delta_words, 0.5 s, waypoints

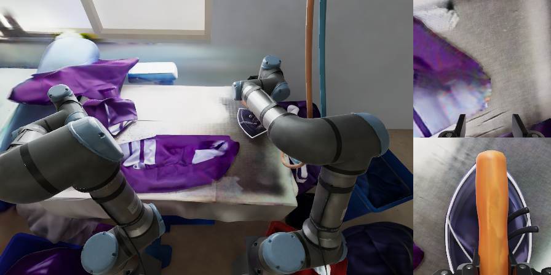R 280 865 752, 1 100 -1, 86 0 51, 29. L -524 878 573, 0 100 0, -97 0 24, 55. Camera 992, 2 83 56, 100 -2 0

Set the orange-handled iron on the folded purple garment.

R left 185 up 37 near 69 tipaway 1 close 29 L right 0 tipaway 0 open 1
